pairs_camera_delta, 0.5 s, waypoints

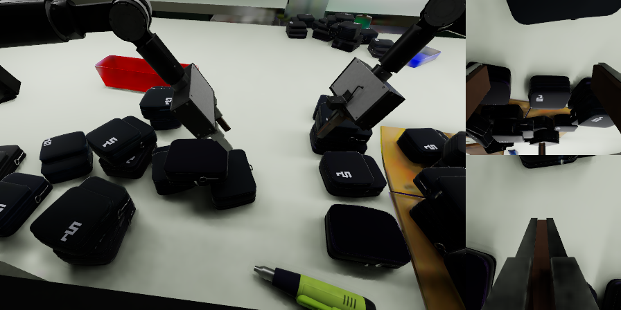R 224 -56 553, -43 64 64, -8 -73 67, 0. L -16 -45 537, 50 55 67, -8 -73 67, 61. Base. Head 6 47. Camera 612, 0 -68 -73

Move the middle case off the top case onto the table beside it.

R: position x=-168 y=+1 z=+27 rotation rx=-0.1 ry=-1.5 rz=+9.7 | L: position x=-172 y=-19 z=+38 rotation rx=-0.5 ry=+0.3 rz=+7.8 grip=-1 | base forward=+0 left=+0 turn_left=+0.0
